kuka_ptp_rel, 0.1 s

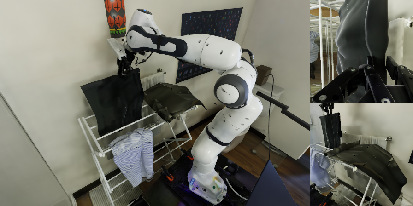R joints 8 -19 -1 -109 10 113 102, 538 101 553, 37 23 -90, 93 -18 33, 25. Camera -177 556 964, 56 -57 -60, -71 -70 0

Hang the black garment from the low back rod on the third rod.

PTP_REL {A1 -0.02, A2 1.05, A3 -0.12, A4 0.38, A5 0.09, A6 0.52, A7 -0.30}
GRIP(0.0)
